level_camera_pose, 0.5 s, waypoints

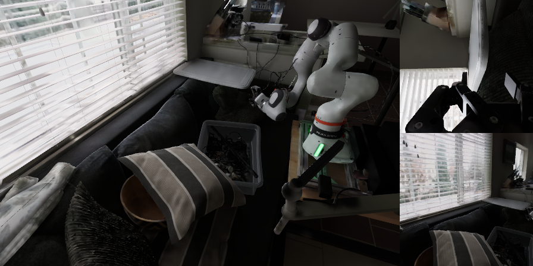R 339 733 1474, -38 0 92, -4 100 -1, 60. Camera 1080, 0 59 81, 100 0 0
R585683618462500592496600499060

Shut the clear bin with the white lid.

R582686629458498591492600499060
